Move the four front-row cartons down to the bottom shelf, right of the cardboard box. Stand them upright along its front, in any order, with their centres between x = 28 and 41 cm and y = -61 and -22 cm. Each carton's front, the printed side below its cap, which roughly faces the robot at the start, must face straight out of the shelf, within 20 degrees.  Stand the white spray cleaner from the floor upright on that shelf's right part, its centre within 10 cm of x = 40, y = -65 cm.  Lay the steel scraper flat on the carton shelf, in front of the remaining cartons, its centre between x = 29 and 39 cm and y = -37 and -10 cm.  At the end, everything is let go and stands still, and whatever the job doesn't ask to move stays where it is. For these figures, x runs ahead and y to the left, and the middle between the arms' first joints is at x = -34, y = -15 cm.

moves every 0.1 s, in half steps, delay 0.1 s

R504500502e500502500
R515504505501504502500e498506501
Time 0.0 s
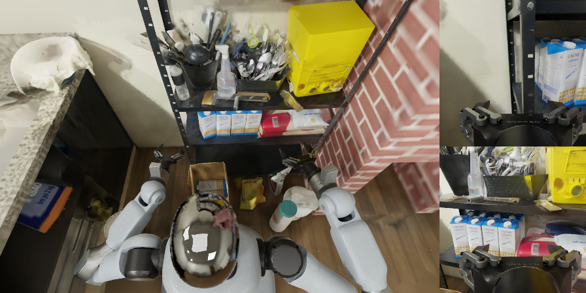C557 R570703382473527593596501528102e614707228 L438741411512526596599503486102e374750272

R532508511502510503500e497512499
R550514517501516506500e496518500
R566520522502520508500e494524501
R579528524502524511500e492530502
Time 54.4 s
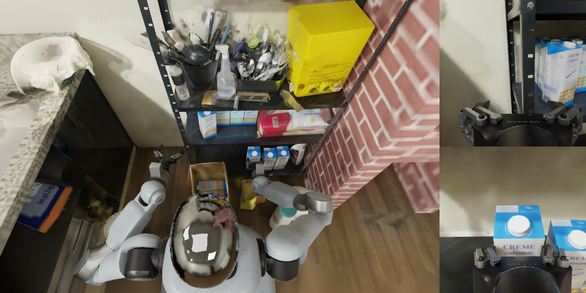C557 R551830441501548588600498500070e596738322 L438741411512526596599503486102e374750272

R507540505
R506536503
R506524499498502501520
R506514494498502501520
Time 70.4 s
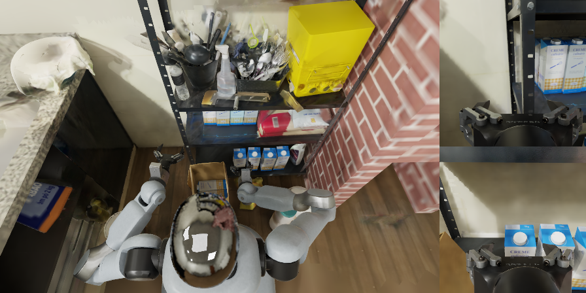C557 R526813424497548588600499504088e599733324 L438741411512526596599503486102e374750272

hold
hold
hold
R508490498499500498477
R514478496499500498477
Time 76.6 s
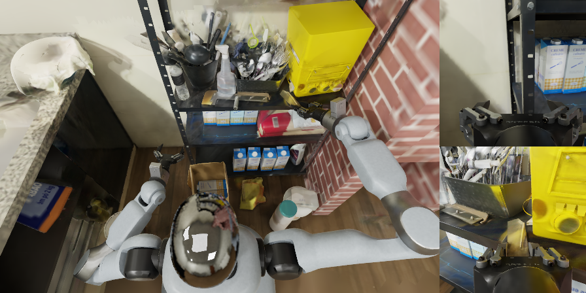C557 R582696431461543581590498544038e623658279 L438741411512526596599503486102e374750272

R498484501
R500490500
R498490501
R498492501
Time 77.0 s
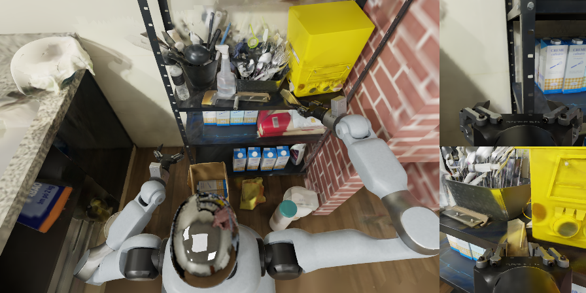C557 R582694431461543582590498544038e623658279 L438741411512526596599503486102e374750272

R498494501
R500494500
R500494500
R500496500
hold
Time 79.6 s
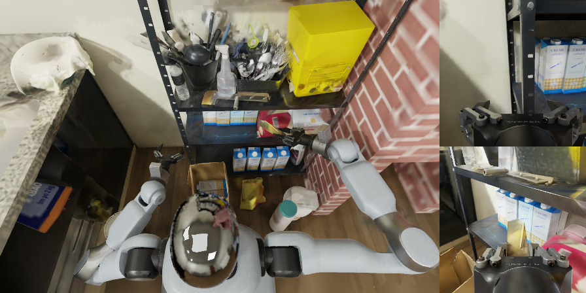C557 R561718409436542564570498571038e628679273 L438741411512526596599503486102e374750272

R451562519e484406560
R451572519495496496490e478414573
R454570520495496496490
R454564524
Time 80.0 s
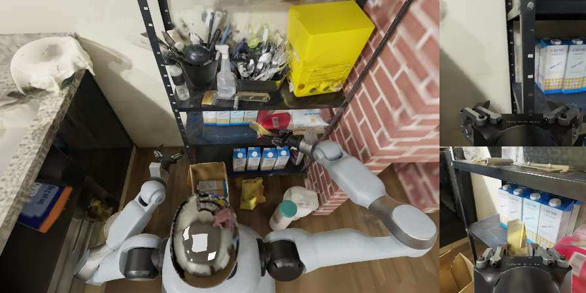C557 R550729415435541563569498572038e625667286 L438741411512526596599503486102e374750272

R455562526
R454560524
R455560526
R453558527
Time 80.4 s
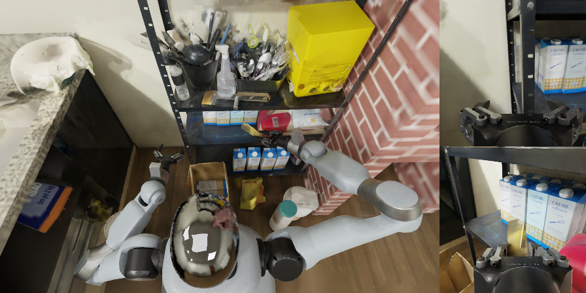C557 R540739421435542563569498572038e619662301 L438741411512526596599503486102e374750272

R455556526
R455556526
R454556529
R455556526
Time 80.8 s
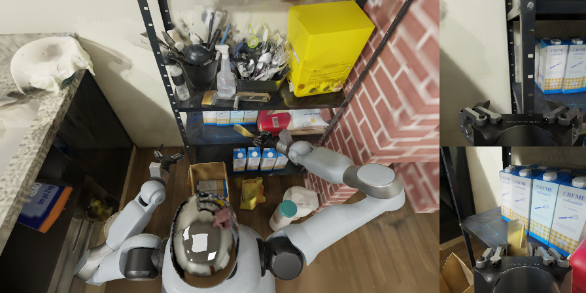C557 R532747427435542563569498572038e614662314 L438741411512526596599503486102e374750272

R455554526
R454554529498498501490
R454552529
R461554528
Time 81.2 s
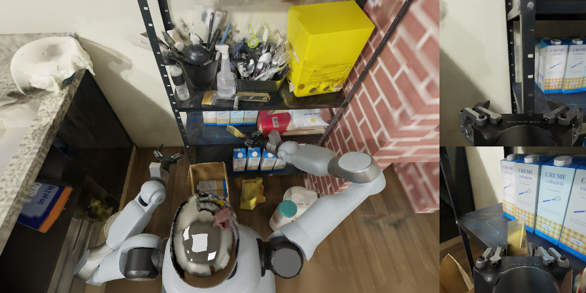C557 R523757433434542562568499573038e607665327 L438741411512526596599503486102e374750272

R463554528
R478550522
R489544518
R499536514
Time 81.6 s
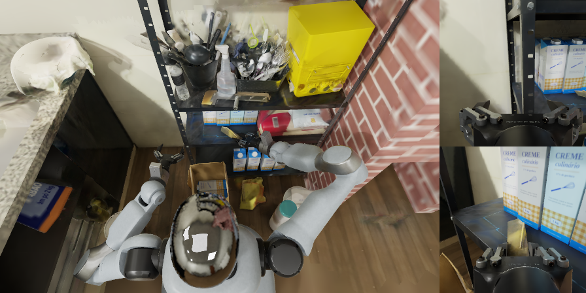C557 R517767439434542562568499573038e600671336 L438741411512526596599503486102e374750272

R500530512
R501518506500500500528
R501508502500500500528
R499502498500500500524
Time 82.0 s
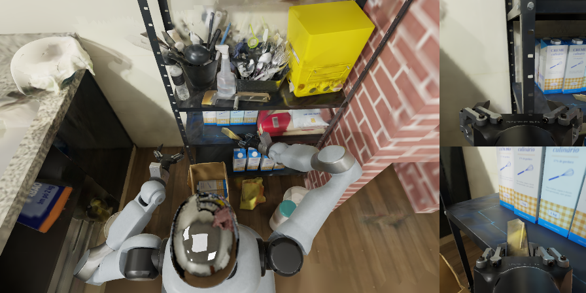C557 R517771440434542562569499573048e598674339 L438741411512526596599503486102e374750272

R499502498500498500508
R499504498
hold
hold
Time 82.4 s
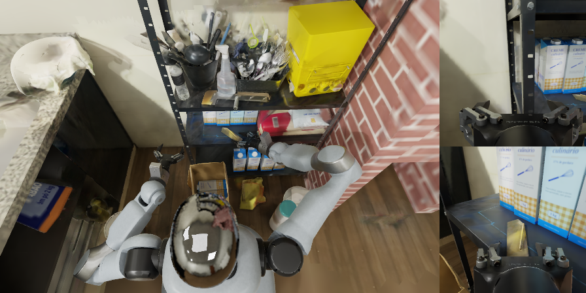C557 R517771440434542562568499573064e598674338 L438741411512526596599503486102e374750272

hold
R505492493
R510484489
R526460478
R538442466
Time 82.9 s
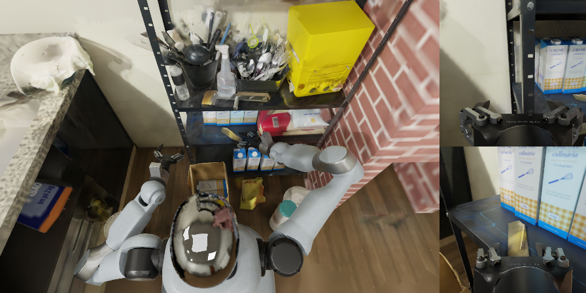C557 R519767438434542562568499574064e601672335 L438741411512526596599503486102e374750272

R543432463
R541432462
R531450473
R520466483
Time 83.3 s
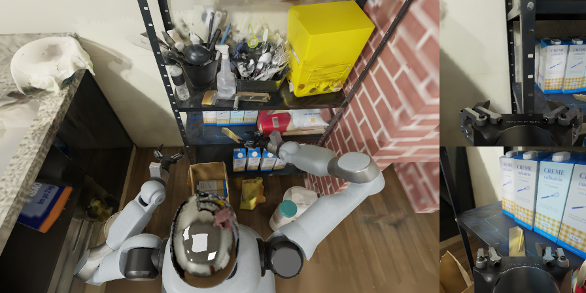C557 R526756432434542562568499573064e608666325 L438741411512526596599503486102e374750272

R508486491
R504496495
hold
hold
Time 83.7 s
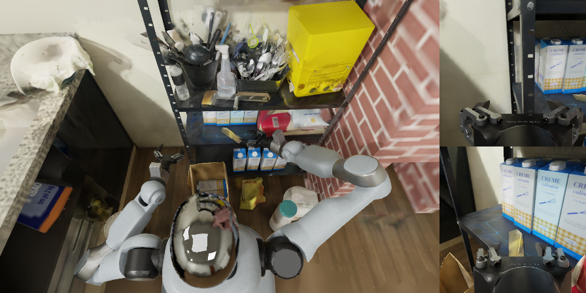C557 R528753431434542562568499573064e610664322 L438741411512526596599503486102e374750272

hold
hold
hold
hold
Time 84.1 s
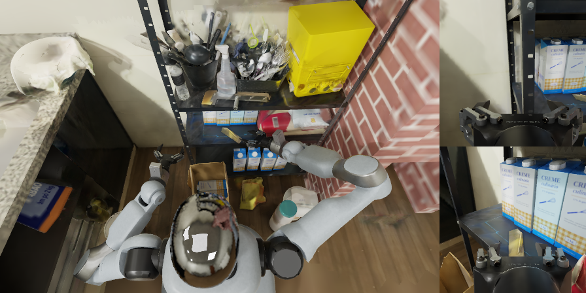C557 R528753430434542562568499573064e610664322 L438741411512526596599503486102e374750272

hold
hold
hold
hold
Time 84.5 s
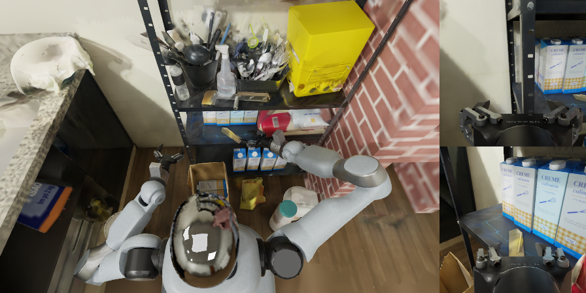C557 R528753430434542562568499573064e610664322 L438741411512526596599503486102e374750272

hold
hold
hold
hold
